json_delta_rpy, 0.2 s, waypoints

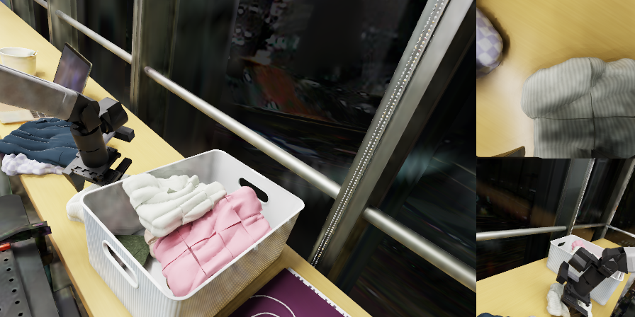R 462 236 33, 25 21 -94, 62 -78 -1, 74. Camera 310 -412 551, 59 64 -48, 79 -57 21

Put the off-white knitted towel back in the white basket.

{"arm": {"position": {"x": 5.9, "y": 4.3, "z": -21.1}, "rotation": {"roll": 0.4, "pitch": -1.0, "yaw": 1.5}, "grip": 0.46}}
